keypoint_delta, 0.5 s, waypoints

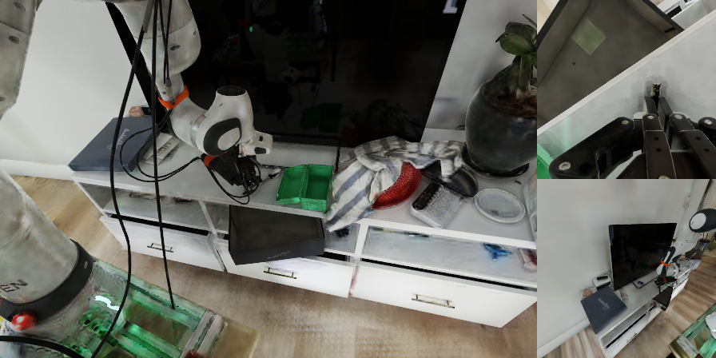R -138 688 623, -4 100 -4, -65 0 76, 7. Camera 702, -8 72 69, 99 11 0

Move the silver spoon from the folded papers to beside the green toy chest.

R500500500512500487489500515
